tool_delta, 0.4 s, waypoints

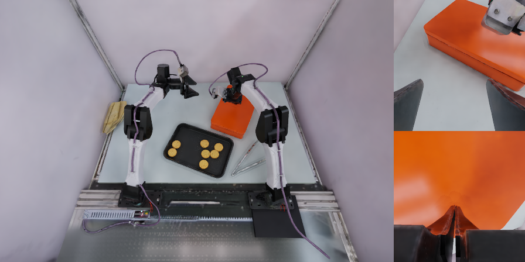R 204 753 635, -7 94 34, 13 -33 94, 0. L -25 681 685, 98 14 15, 16 -1 -99, 79. Camera 857, -2 86 51, 100 3 0

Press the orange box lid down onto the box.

R494477538505499500500 L500500500501500500501
